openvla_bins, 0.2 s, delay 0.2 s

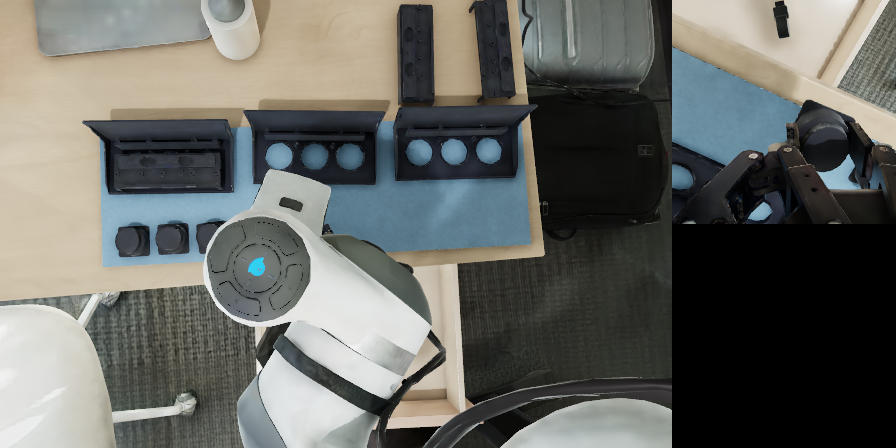R -66 49 706, -4 6 100, -87 48 -6, 40. Camera 793, 4 -7 -100

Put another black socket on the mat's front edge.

127 128 145 128 128 129 1
